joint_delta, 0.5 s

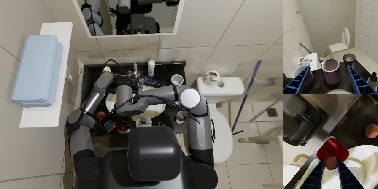R joints -113 -27 81 -95 68 -72 51, 252 110 151, -13 14 -98, 75 66 0, 25. L joints -63 33 -43 -58 -37 -72 10, 413 -82 206, -21 -97 -10, -96 23 -16, 75. Camera 40 -3 1106, 37 0 -93, -4 -100 -2

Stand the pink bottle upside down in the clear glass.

R465610568540562501573475 L500500499500501500500501
